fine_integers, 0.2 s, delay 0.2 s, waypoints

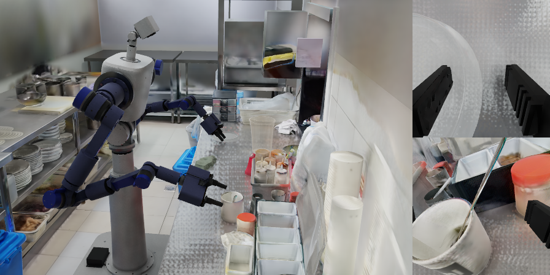R 454 -425 123, 94 1 -34, -10 -94 -31, 82. L 403 453 26, 65 -14 -74, -21 -98 0, 37. Camera 539 -1776 843, -10 93 -34, 99 10 0
45446,-42506,12341,-23896,3932,-16685,8163,40254,45300,2615,28480,-3089,10914,3718

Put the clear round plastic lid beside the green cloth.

45447,-42505,12352,-23886,3950,-16687,8163,40250,45285,1697,28508,-3223,10965,3641
